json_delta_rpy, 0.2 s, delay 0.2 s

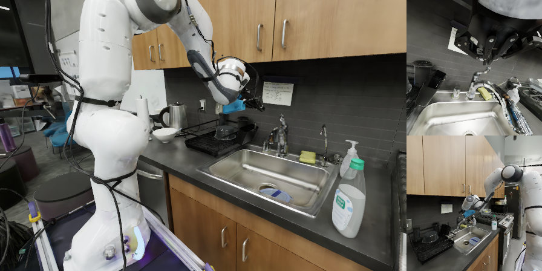R 720 -27 412, 75 -37 -55, -25 -93 28, 9. Camera -157 -500 597, 67 68 -31, 70 -71 -4

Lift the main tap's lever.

{"arm": {"position": {"x": 2.7, "y": -4.5, "z": 2.1}, "rotation": {"roll": -0.4, "pitch": -0.6, "yaw": -0.4}}}
